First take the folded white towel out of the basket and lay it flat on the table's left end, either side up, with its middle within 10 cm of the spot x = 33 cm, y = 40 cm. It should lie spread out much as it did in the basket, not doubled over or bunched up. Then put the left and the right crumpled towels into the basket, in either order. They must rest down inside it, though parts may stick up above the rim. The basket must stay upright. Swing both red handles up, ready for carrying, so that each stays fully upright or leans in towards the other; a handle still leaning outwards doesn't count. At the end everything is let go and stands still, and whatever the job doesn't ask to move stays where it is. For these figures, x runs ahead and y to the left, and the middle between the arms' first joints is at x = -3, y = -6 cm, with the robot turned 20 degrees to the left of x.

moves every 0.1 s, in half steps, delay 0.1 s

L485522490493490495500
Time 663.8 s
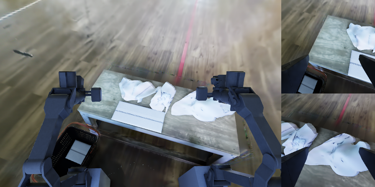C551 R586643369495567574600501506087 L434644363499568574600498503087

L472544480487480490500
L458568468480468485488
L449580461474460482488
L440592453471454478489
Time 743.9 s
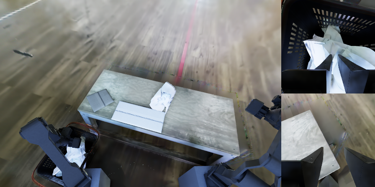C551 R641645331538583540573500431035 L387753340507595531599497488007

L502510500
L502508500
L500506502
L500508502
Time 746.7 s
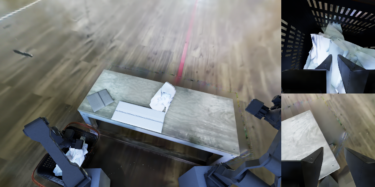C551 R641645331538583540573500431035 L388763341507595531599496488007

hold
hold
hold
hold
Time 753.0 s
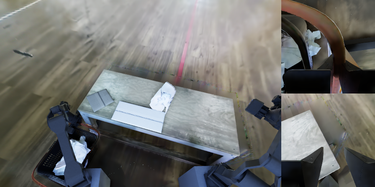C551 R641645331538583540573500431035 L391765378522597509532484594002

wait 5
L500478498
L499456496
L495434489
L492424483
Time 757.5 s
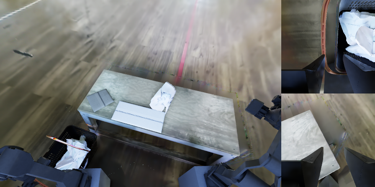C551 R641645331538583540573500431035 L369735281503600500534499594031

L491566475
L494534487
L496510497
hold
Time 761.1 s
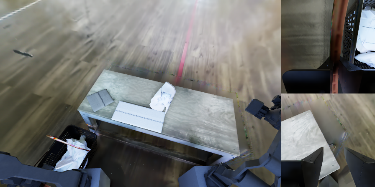C551 R641645331538583540573500431035 L367754278502600500535499594003

L514422532
L515426540500500500506
L518430547500500500506
L521438555500500500511
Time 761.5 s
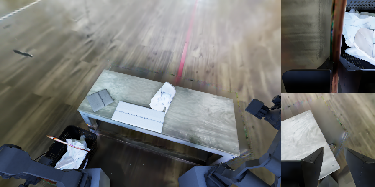C551 R641645331538583540573500431035 L369738285503600500535499594005

L524444560500500500508
L525454566500500500507
L525458570
L526468574
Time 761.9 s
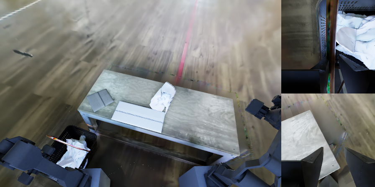C551 R641645331538583540573500431035 L373728297503600499535500594016

L529476579
L529488579
L529494579
L525500568
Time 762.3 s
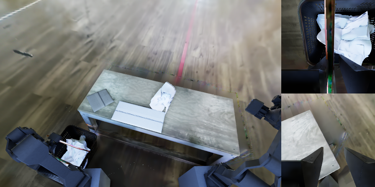C551 R641645331538583540573500431035 L379724312502600499536500593016

L521502555
L510502530
L503502508
hold
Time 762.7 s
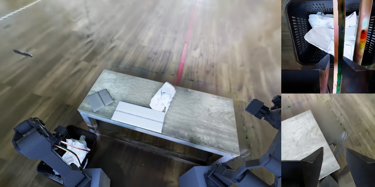C551 R641645331538583540573500431035 L382724321502600498535501594016

hold
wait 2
L500480500
L500458500
L500428500500500500512
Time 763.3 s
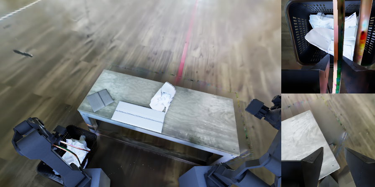C551 R641645331538583540573500431035 L382722321502600498535501594016

L500410500500500500512
L498396502500500500527
L500394500500500500520
L500408500500500500521
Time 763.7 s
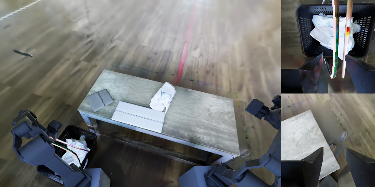C551 R641645331538583540573500431035 L382707321502600498535501594039

L500424500500500500507
L500460500500500500506
L500486502
hold
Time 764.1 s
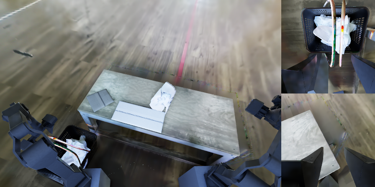C551 R641645331538583540573500431035 L382692321502600498535501594060

hold
hold
hold
hold
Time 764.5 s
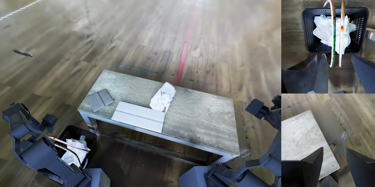C551 R641645331538583540573500431035 L382692322502600498535501594060

hold
hold
hold
hold
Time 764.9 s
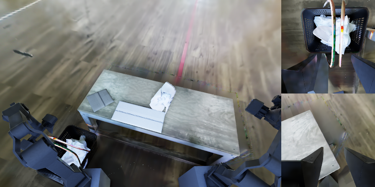C551 R641645331538583540573500431035 L382692322502600498535501594060

hold
hold
hold
hold
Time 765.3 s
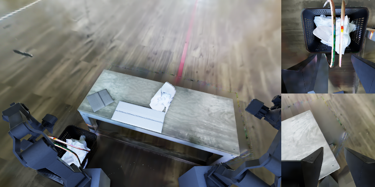C551 R641645331538583540573500431035 L382692322502600498535501594060

done
